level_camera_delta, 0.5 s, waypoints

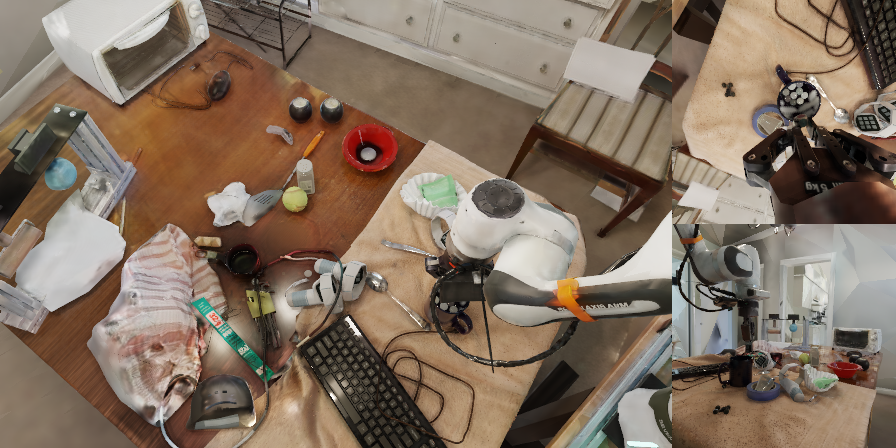R 241 908 349, 3 100 3, -100 4 0, 19. Camera 1046, 0 89 46, 100 0 0

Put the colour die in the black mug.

R504497476497493503481
